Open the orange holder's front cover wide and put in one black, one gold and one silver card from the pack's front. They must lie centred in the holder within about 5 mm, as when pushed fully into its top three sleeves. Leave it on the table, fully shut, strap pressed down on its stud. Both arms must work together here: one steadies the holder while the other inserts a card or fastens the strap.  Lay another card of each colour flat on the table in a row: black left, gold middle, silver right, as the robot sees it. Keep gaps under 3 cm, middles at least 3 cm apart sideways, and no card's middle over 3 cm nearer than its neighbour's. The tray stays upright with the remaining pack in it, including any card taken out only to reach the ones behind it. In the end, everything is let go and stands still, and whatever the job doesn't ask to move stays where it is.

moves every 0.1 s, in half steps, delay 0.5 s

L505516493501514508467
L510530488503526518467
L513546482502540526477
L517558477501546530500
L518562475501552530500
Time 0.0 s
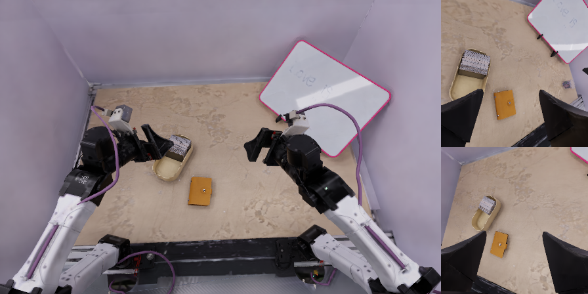C562 R528670344462541583588544518089 L454670345548542577582447477090

L520562471503554530500
L521560468503554530500
L521560468503554530500
L521560466503556530500
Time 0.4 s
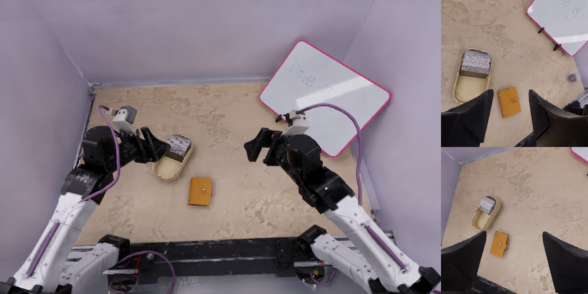C562 R528670344462541583588544518089 L455673344552544573583453469057

L523560466503558530500
L527556463502558528500
L529550463504560528500
L529546465506558527500
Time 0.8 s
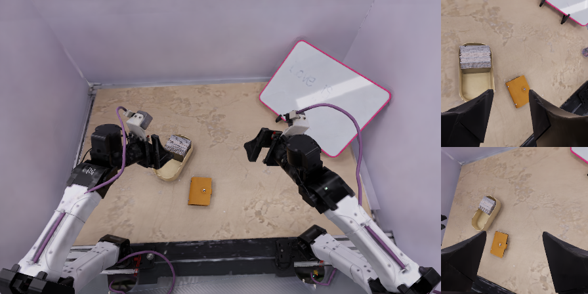C562 R528670344462541583588544518089 L457681342559552561581466452057

L527542467506558525500
L528538469506558525500
L524536472506556525500
L524536472506556525500
